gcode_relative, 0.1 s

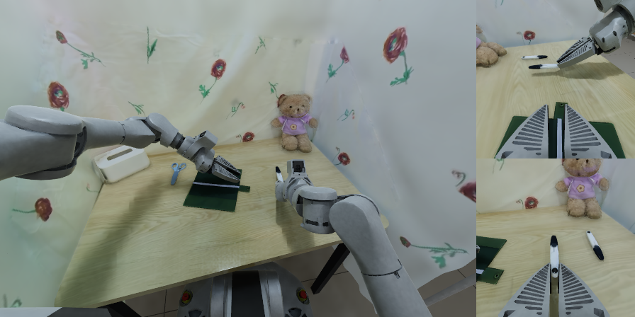R 392 -147 48, 79 -2 -61, -2 -100 1, 13. L 424 28 57, -7 -79 -62, -100 8 0, 28. Base. Camera -112 24 578, 78 -1 -63, -1 -100 -1

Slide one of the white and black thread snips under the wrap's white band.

T1 G91 G1 X0.0 Y0.0 Z0.0 A0.0 B0.0 C0.0 S0.0
T2 G91 G1 X0.0 Y0.0 Z0.0 A0.0 B0.0 C0.0 S28.5
M100 (base) -0.9 5.0 -0.4
